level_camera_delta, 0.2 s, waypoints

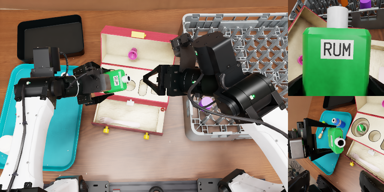R 31 550 239, -72 62 32, 69 66 29, 52. L -105 664 275, 75 58 32, 17 29 -94, 63. Camera 907, 1 94 33, 100 -1 0

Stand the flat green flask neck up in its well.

R498508500498500500501 L548456490510525482494
